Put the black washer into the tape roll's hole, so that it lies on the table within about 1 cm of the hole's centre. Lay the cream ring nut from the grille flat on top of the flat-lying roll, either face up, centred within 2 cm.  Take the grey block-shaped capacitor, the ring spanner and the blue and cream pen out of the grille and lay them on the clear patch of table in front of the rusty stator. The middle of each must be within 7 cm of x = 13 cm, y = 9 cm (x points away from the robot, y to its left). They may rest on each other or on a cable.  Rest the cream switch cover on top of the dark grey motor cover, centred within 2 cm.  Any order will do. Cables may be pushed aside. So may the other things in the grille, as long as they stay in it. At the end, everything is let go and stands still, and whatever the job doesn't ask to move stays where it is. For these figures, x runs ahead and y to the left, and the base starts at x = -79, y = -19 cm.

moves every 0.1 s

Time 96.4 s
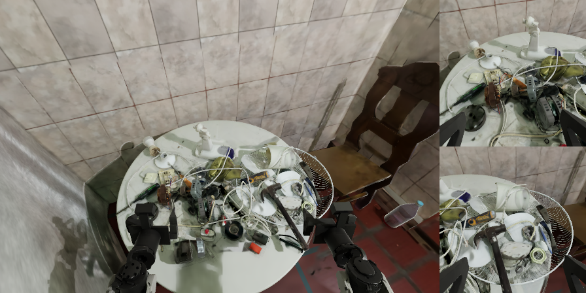C549 R580660327498540592600499503089e576644168 L457657324500538593600500500089e464643165 E500549

B519498499
B519498499
B519498499
B520498500
B520497500
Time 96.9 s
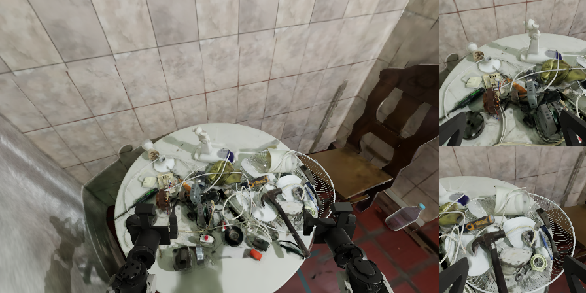C549 R577660323500540592600499501089e571644164 L455657322501538593600500498089e459643163 E500549

B520497499
B520497499
B520498499
B520498500
B520498500
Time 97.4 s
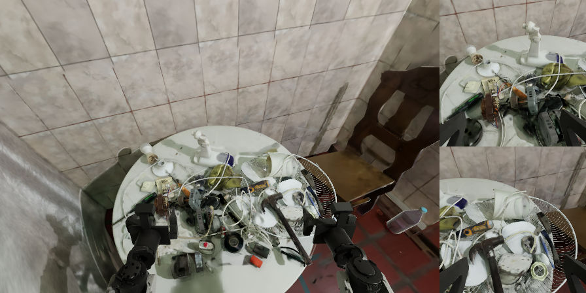C549 R577663324499540592600499502089e572647165 L454661322500538593600500499089e460647163 E500549

B520498499
B520498499
B520498500
B519498500
B519498499
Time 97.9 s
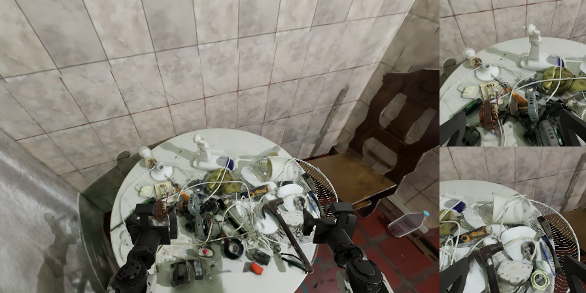C550 R575659320499540592600499501089e569644162 L452657320501538593600500498089e456643161 E500549

B519498499
B520498499
B520498500
B520498500
B520498499
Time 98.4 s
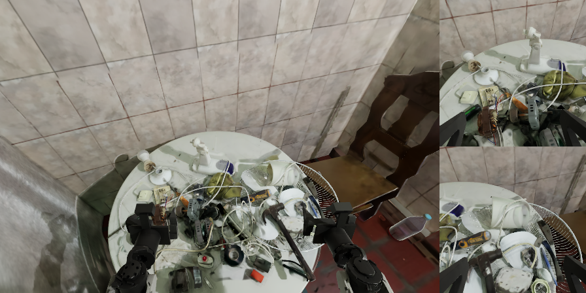C549 R576660325499540592600499502089e571644166 L453658323501538593600500499089e459644164 E500549

B520498499
B520498499
B520498500
B520498500
B520498499
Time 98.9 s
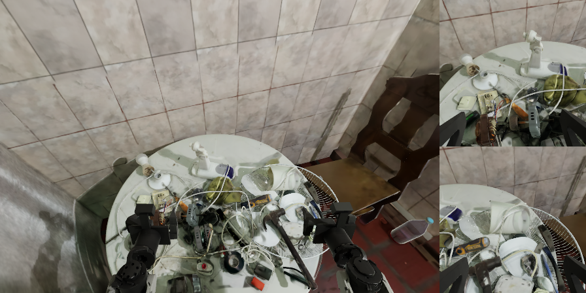C549 R581659325499540592600499501089e575643166 L458657324501538593600500499089e463643164 E500549

B515498499
B510498500
B505498500
hold
hold
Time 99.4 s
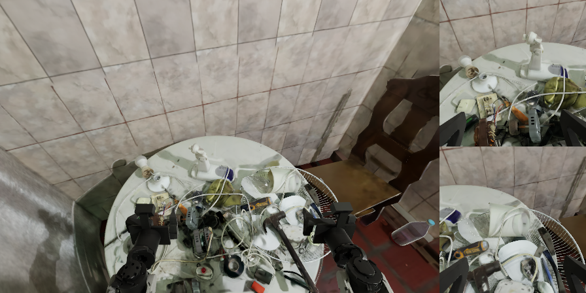C549 R578658329499540592600499502089e573643170 L455656327501538593600500499089e460642168 E500551

hold
E500601
E500601
E500553
E500508
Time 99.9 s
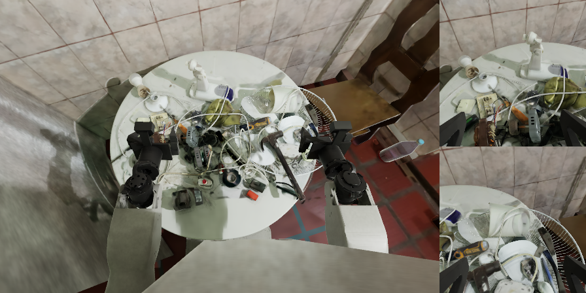C570 R575658317500540592600499501089e569642159 L453656317502538593600500498089e457642158 E500569

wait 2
L501500501e500500501
L504500503501503501500e500501502
L507500506502506502500e499502505
L511501510504509503500e498504508
L514502512504512504500e497505511
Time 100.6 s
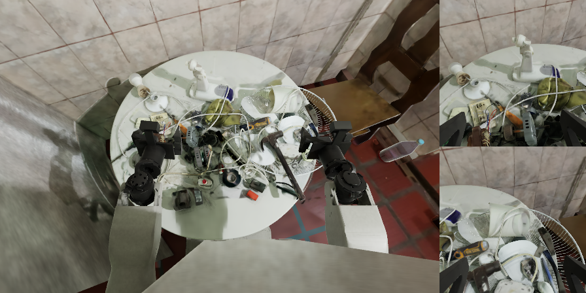C570 R575658317500540592600499501089e569642159 L457656319509535593599502490089e457642160 E500569

L517504512504515506500e497506513
L519506512504517507500e497506515
L521509511504519508500e496507517
L522514508502521509500e495507518
L522518504501522510500e495507520
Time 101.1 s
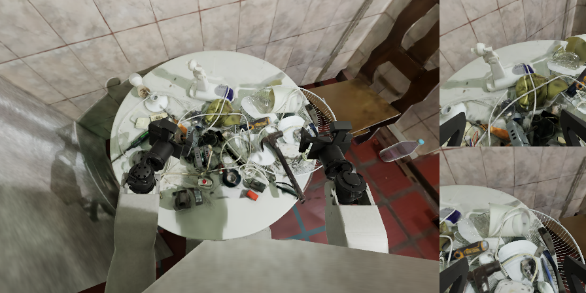C570 R575658317500540592600499501089e569642159 L470662323539534586587517454089e455646168 E500569

L521523501500524511500e495507520
L519528496498525513500e495507522
L514533492496525514500e495507522
L509535488494526514500e495506523
L503538484492525514500e495506523
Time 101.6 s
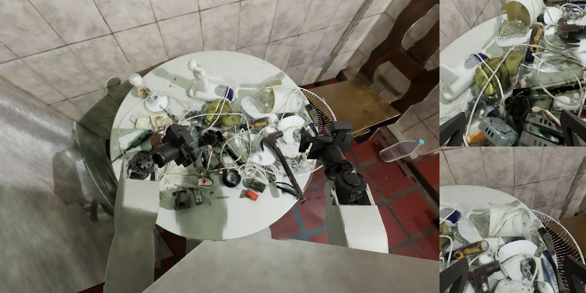C570 R575658317500540592600499501089e569642159 L479677318563549560554527421089e453648176 E500569

L496538482491524515500e495505522
L491538479490523515500e495504521
L485535479489521515500e495504520
L480531479489519514500e495503519
L477527480489517513500e496503518
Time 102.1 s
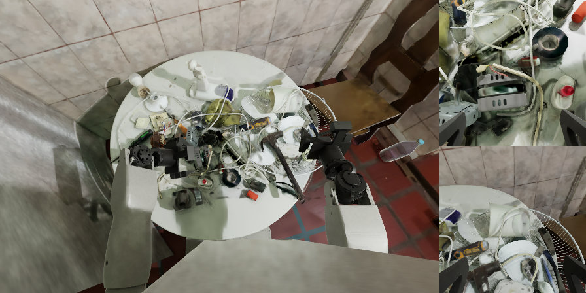C570 R575658318500540592600499501089e569642159 L473697303562577516506516401089e451651187 E500569

L476522482489515512500e496502516
L478517485491513511500e497502514
L480512489493510509500e497501511
L484508492494507506500e498501508
L490505496497504503500e498500505
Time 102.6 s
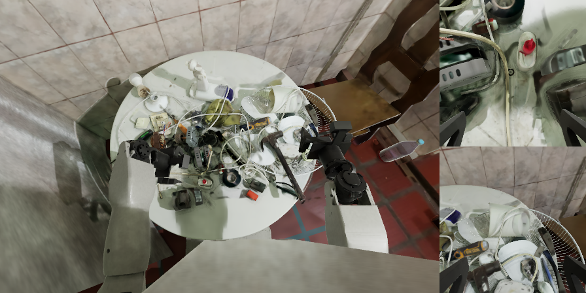C570 R575658318500540592600499501089e569642159 L464705296551586493486500401089e450651192 E500569

L495501500e499500502
L498500500
hold
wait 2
L504512500500500497460
L509524500501500493460
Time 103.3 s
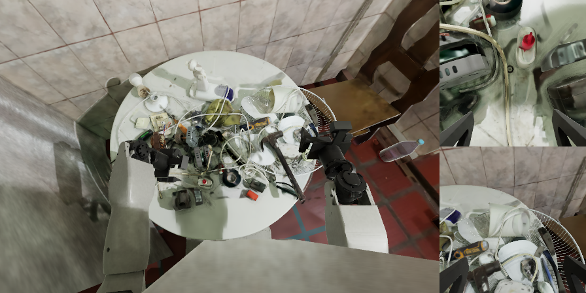C570 R575658318500540592600499501089e569642159 L464708296552585493485501401064e450651193 E500569

L516537498501499489460e489499501
L520542497502500487460e488499503
L515539494500502493462
L510531495499500497479
L513519500
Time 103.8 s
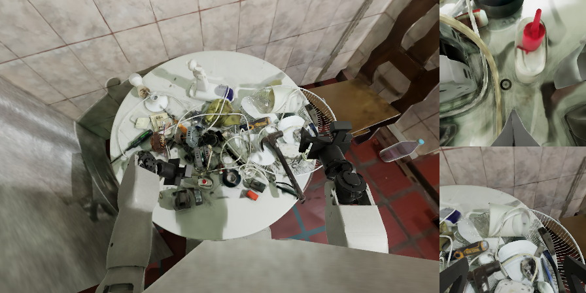C570 R575658318500540592600499501089e569642159 L470726294563577495486505401000e448651194 E500569

L514514501e500500504
L511510501e497500504
L506508501
L501505503
L500503504
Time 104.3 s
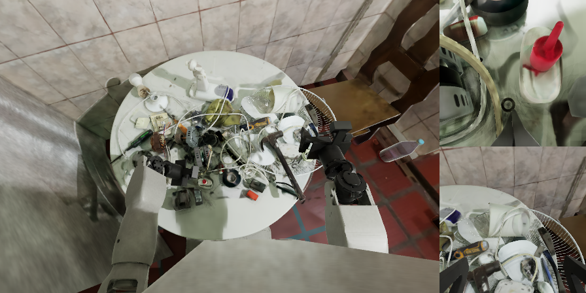C570 R575658318500540592600499501089e569642159 L476730294564576495486505401000e449651195 E500569

L501501503
L501500502
hold
hold
L506501501
L511502501
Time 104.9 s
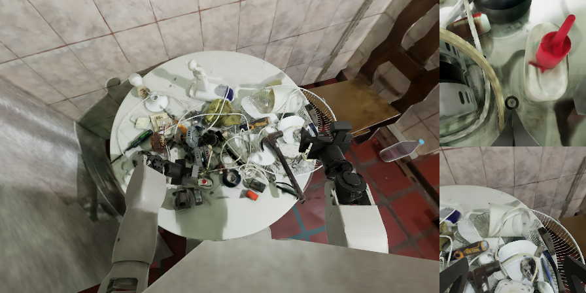C570 R575658318500540592600499501089e569642159 L475730295564577495486506401000e449652196 E500569

L511503501
L511504499
L506505498
L500504498
L494503497
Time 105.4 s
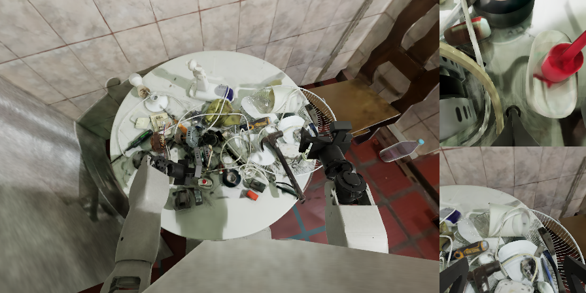C570 R575658318500540592600499501089e569642159 L478732295564577496486506401000e450652196 E500569

L491503495
L490502493
L488502494
L487502493
L487501493
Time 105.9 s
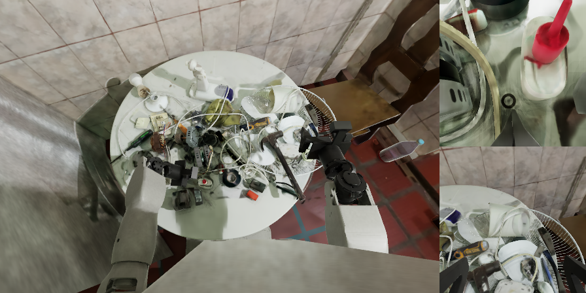C570 R575658318500540592600499501089e569642159 L475732294565576496486507401000e448651196 E500569

L487499494
L486497495
L488496496
L490495498
L495495499
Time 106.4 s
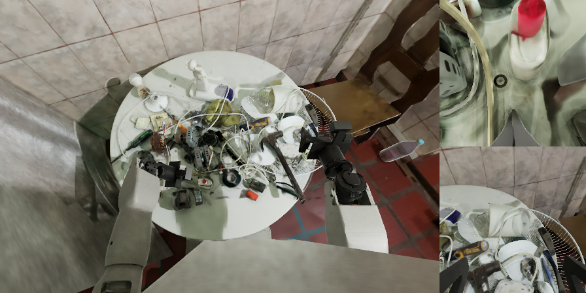C570 R575658318500540592600499501089e569642159 L469731293564577495486506401000e446651194 E500569

L497496499
L498498499
L498500498
L499500498
L499500498
L499500498
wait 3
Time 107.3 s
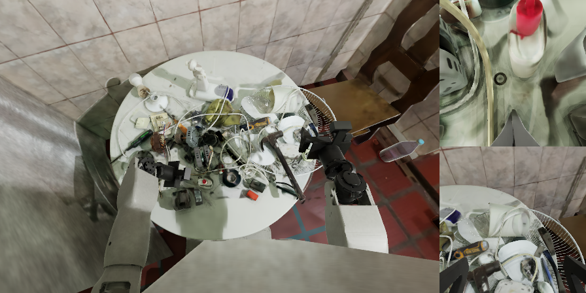C570 R575658318500540592600499501089e569642159 L469730293564577495486506401000e445651194 E500569

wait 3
L508501502
L516501504
L521501506
L526502506
L524501507
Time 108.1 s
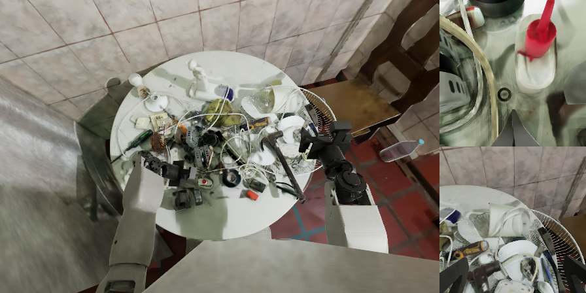C570 R575658318500540592600499501089e569642159 L474731294564577495486505401000e448651195 E500569

L518501506
L511503504
L508505503
L504505502
L503504501
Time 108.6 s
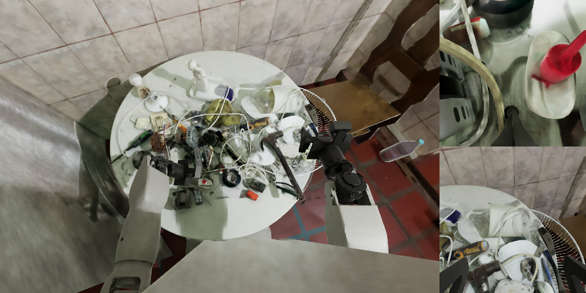C570 R575658318500540592600499501089e569642159 L478732295564577495486505401000e450652196 E500569

L503503501
L503503501
L502503500
L502503500
L502503500
L502502500
L502502499
L501502499
hold
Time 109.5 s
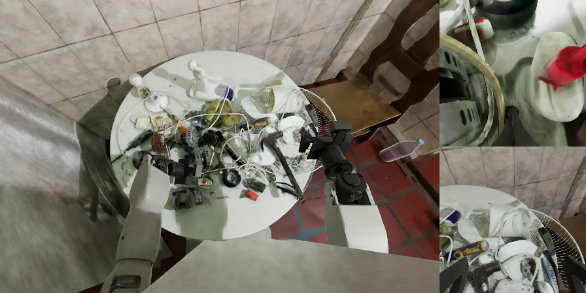C570 R575658318500540592600499501089e569642159 L478732296564577496486506401000e450652197 E500569

hold
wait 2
L501497499
L502494500
L504494500
L507495500
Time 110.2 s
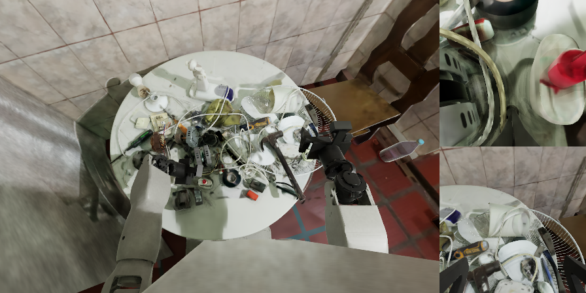C570 R575658318500540592600499501089e569642159 L479732296563577496486506401000e451652197 E500569

L507498500
L505500500
L503501501
L501501501
hold
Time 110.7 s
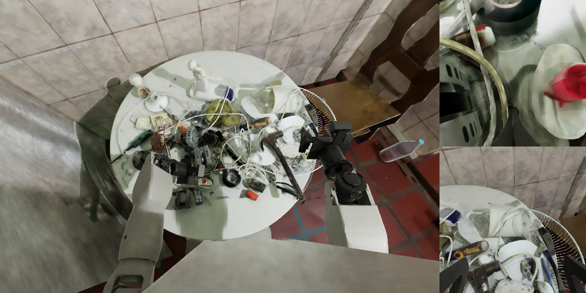C570 R575658318500540592600499501089e569642159 L481732296564577496486506401000e451652197 E500569

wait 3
L500497499
L500493499
L500492499
L500493499
L500494501
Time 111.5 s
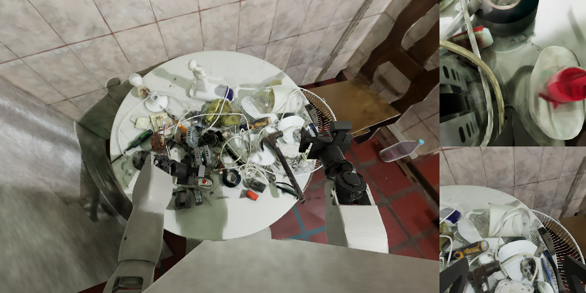C570 R575658318500540592600499501089e569642159 L481731296563577495486506401000e451652196 E500569

L500494502
L500495501
L500495501
L500497501
L500498500
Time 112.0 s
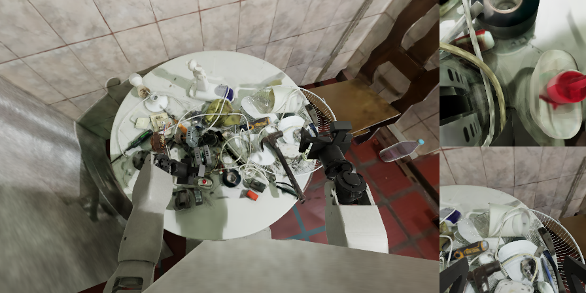C570 R575658318500540592600499501089e569642159 L481730296564577495486506401000e451652196 E500569

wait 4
L503500501
L505501501
L505501501
L506501501
L504501501
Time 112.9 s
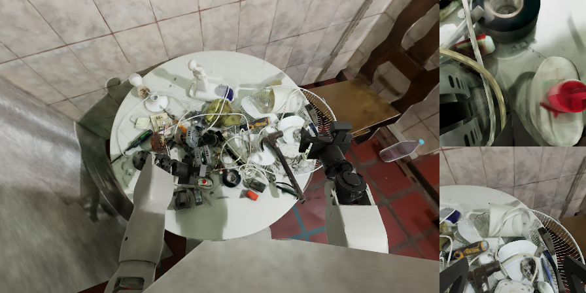C570 R575658318500540592600499501089e569642159 L482730296564577495486505401000e452652196 E500569

L502500502
hold
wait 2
L501503500
L501505500
L501505500
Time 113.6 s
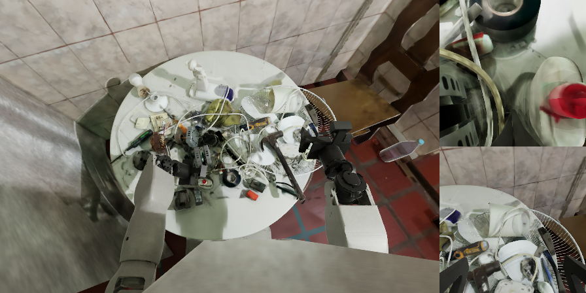C570 R575658318500540592600499501089e569642159 L483731295564577495487505401000e452652196 E500569

L501504501
L500503500
L500503499
L500503499
L500502500
L500502499
L500502499
L499502499
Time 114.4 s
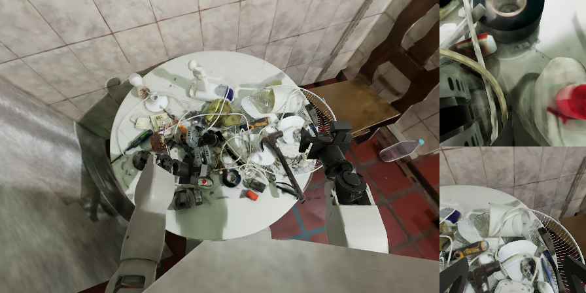C570 R575658318500540592600499501089e569642159 L483731296564577496486506401000e452652197 E500569

L499502500
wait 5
L495501498
L491501497
L487501495
L487501494
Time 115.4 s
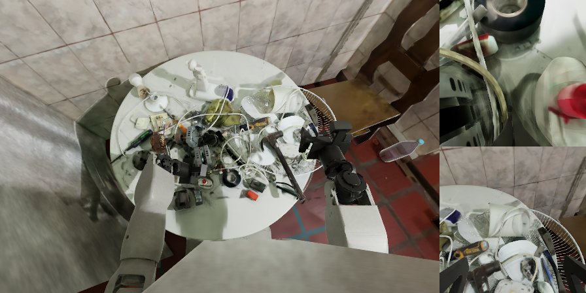C570 R575658318500540592600499501089e569642159 L483731297565576496486507401000e452652197 E500569

L484501493
L482501493
L481501492
L482501492
L483501492
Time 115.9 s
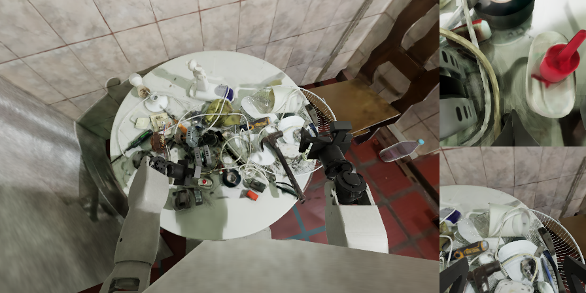C570 R575658318500540592600499501089e569642159 L477731295565576497486507401000e449652196 E500569

L483501493
L483501493
L482501492
L486498493
L490495494
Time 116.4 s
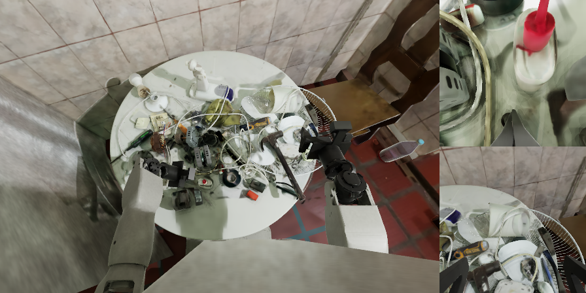C570 R575658318500540592600499501089e569642159 L473731294565576496486507401000e447651195 E500569

L495494496
L497493499
L497495500
L497496501
L497496501
L497496501
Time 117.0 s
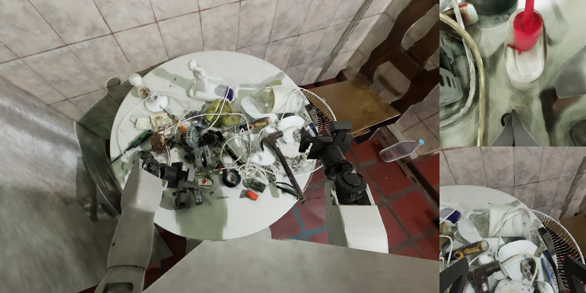C570 R575658318500540592600499501089e569642159 L472731292564577495486506401000e447651194 E500569

L497496501
L498497501
hold
hold
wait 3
L502500500500500500525
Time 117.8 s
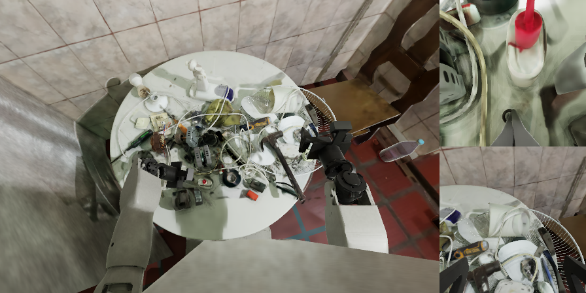C570 R575658318500540592600499501089e569642159 L471730292564577495486506401003e446651193 E500569

L504501500500500500525
L505501500500500500518
L505501500
L503501500
L502501500
L502501501
L502501500
L502500501
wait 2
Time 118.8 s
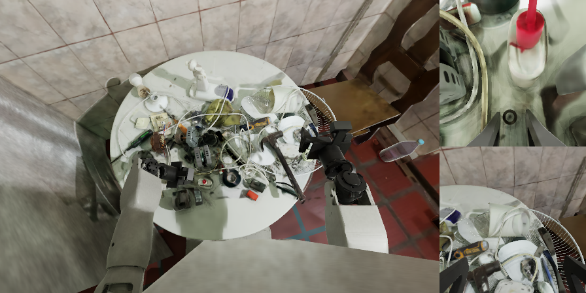C570 R575658318500540592600499501089e569642159 L471730292564577495486506401024e446651193 E500569

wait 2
L501502500
L501505500
L501506500
L502505500
L502502502
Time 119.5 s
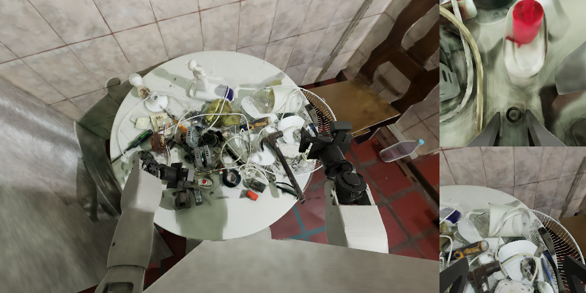C570 R575658318500540592600499501089e569642159 L471732292564577495486505401024e447651194 E500569

L502501502
L502501503
L502501502
L502501502
L502501502
L502501502
L502501502
L502501502
L502501502
L502501502
L502501502
L502501502
L502500502
L502498501
L503498501
L504499500
L504500500
L504499499
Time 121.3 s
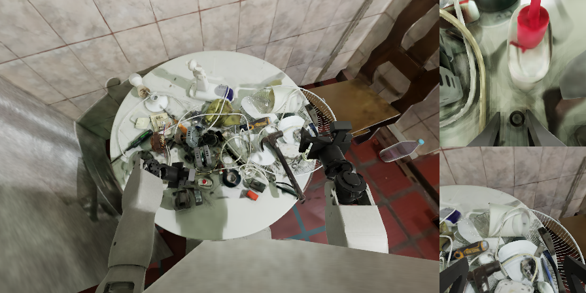C570 R575658318500540592600499501089e569642159 L472732292564577496487506401024e447651194 E500569

hold
hold
L498500500
L498500500
L498500500
L498500499
hold
L499501499
L499502499
L499502498
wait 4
L500501499
L500502499
hold
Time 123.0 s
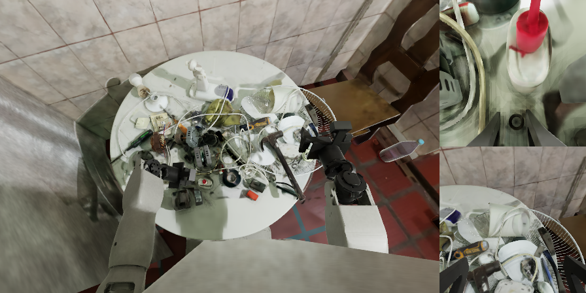C570 R575658318500540592600499501089e569642159 L473732292564577496486506401024e447651194 E500569

hold
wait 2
L500500500500500500495
L500500500500500500495
L499500500500500500495
L499500499500500500495
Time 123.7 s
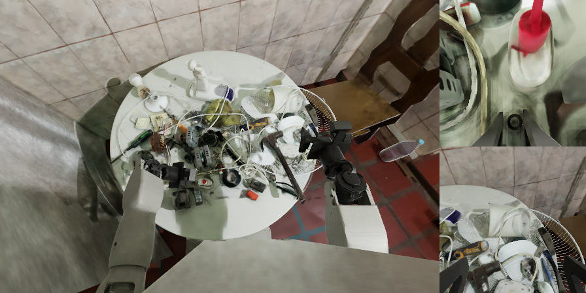C570 R575658318500540592600499501089e569642159 L473732293564577497487507401017e447651194 E500569

L500500499500500500495
L500500499499501500495
hold
hold
hold
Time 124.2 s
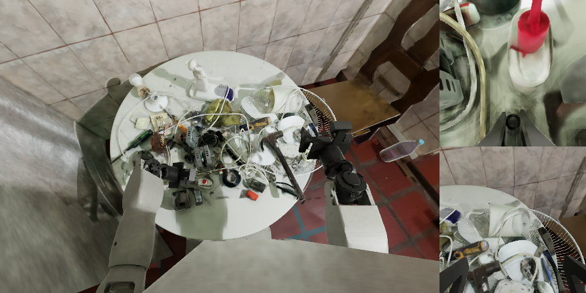C570 R575658318500540592600499501089e569642159 L473732292564576496486506401014e447651193 E500569

hold
L497486501
L493472502
L497451505
L497438508
L515440508503496504500e490497486
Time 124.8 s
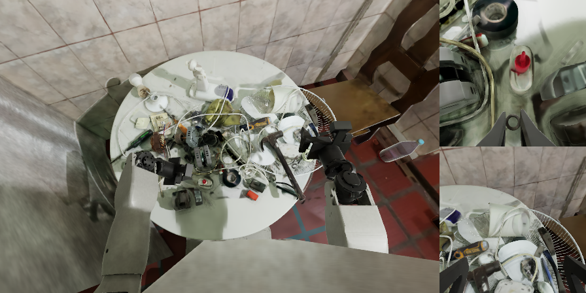C570 R575658318500540592600499501089e569642159 L472713293563577495487504401014e446651190 E500569

L531449508502494507500e495497488
L537470502501496507500
L536485503501496506500
L539497502501494507500
L542500502501494507500e515501498
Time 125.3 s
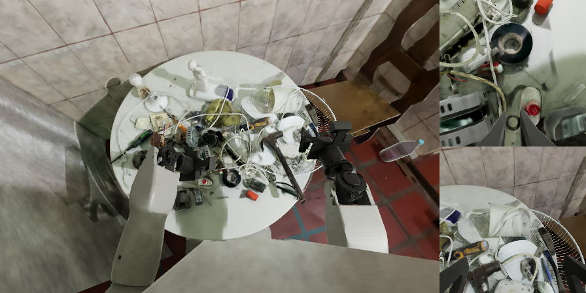C570 R575658318500540592600499501089e569642159 L488704294551586500495503400013e450650187 E500569

L546514503501494506500e518501501
L545529504501495506500
L530536504500497504500
L521533504
L514524505
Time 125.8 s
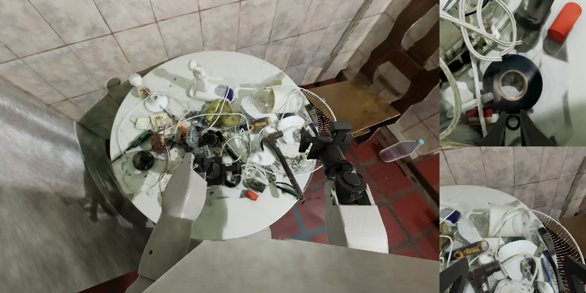C570 R575658318500540592600499501089e569642159 L506719293545589501499502400013e459651188 E500569

L511517504
L509509505
L507505506
L508501505
L506500504
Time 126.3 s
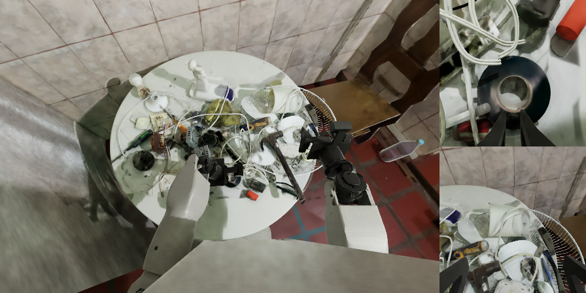C570 R575658318500540592600499501089e569642159 L507725293544590502500502400013e460651189 E500569

L504499504
L503498504e495500502
L503497505e495500502
L502497504
L498498504
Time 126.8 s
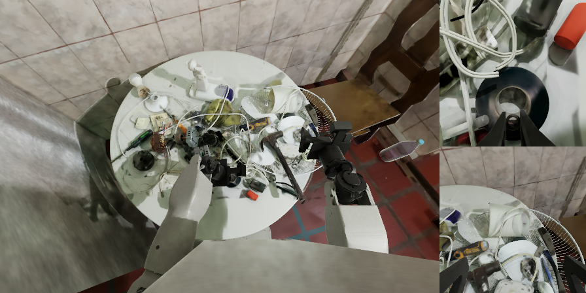C570 R575658318500540592600499501089e569642159 L510725293545589501499502400013e460651190 E500569

L498498504
L499498504
L500498503
L500499502
hold
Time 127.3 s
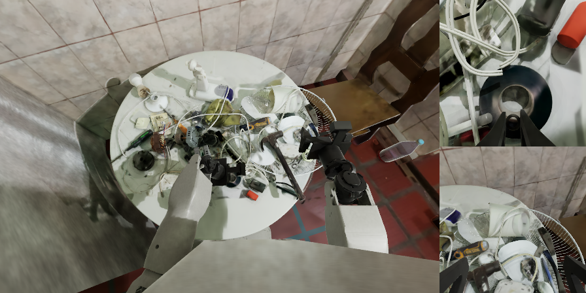C570 R575658318500540592600499501089e569642159 L510724294545589502499503400013e460651190 E500569

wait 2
L504502500
L508504499
L511505498
L510505498
L510503498
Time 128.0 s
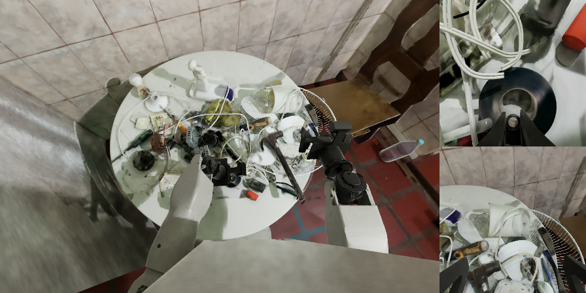C570 R575658318500540592600499501089e569642159 L510726294545589503500503400013e461651190 E500569

L509502499
L505502499e496500501
L503501499e495500501
L503500499
hold
